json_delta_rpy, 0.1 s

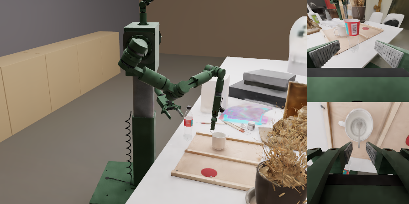R 497 -131 149, -9 1 -100, -10 -100 0, 36. L 269 43 128, 52 -77 -38, -83 -56 0, 85. Base. Camera 316 -1939 959, -10 93 -34, 99 10 0

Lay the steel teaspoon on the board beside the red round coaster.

{"right": {"position": {"x": 0.1, "y": 0.3, "z": -8.9}, "rotation": {"roll": 0.2, "pitch": 1.2, "yaw": -0.5}, "grip": 0.27}}
